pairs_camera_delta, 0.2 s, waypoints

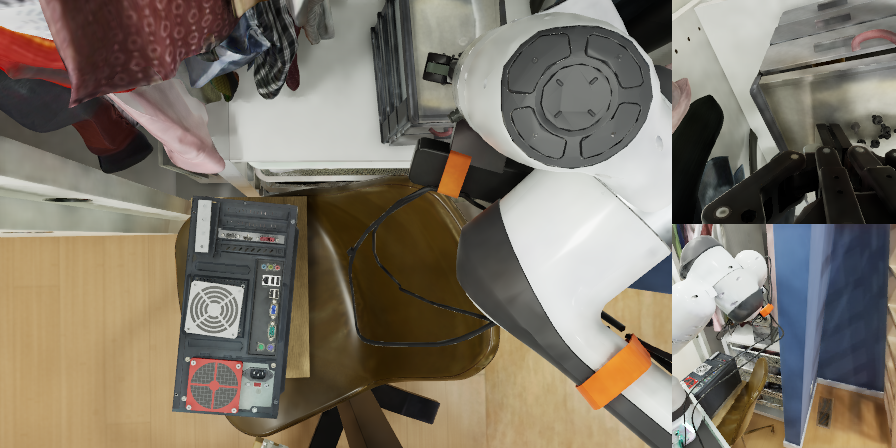R 162 -168 571, 13 -31 94, -97 -22 7, 6. Camera 731, 8 -2 -100

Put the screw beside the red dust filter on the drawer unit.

position x=+0 y=+0 z=+1 rotation rx=+0.4 ry=-0.1 rz=+0.0 grip=+13
